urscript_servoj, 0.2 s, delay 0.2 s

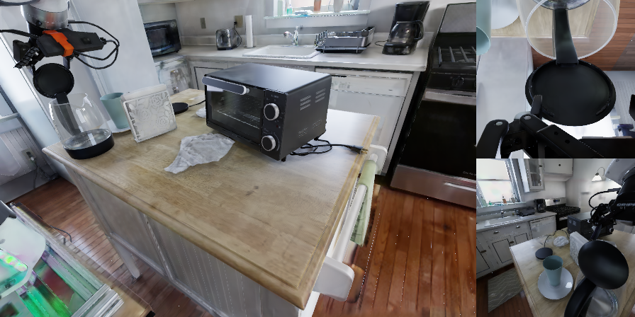R joints 41 -30 -17 -154 41 135 -91, 344 277 275, -2 65 -76, -100 0 3, 88. Camera 30 -583 391, 69 47 -55, 52 -85 -8
servoj([0.7128, -0.5252, -0.2884, -2.6880, 0.7209, 2.3512, -1.5874])
rq_move(0)

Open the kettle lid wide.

servoj([0.5749, -0.6700, -0.3196, -2.6348, 0.5522, 2.1377, -1.5302])
